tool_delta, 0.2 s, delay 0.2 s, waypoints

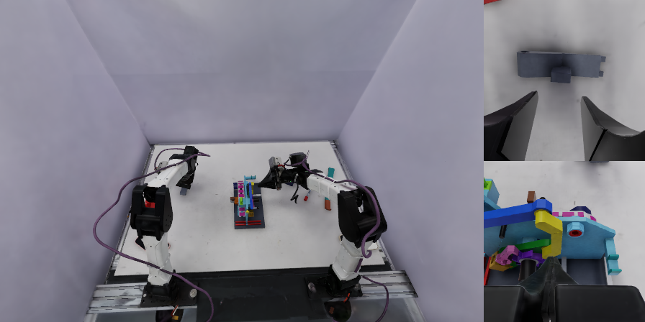R 80 730 438, -98 20 -5, -5 2 100, 0. L -278 809 498, -48 85 22, 11 -18 98, 47. Camera 878, 0 79 62, 100 0 0

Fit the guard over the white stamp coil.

R499499501500499501500 L496503521499500500499
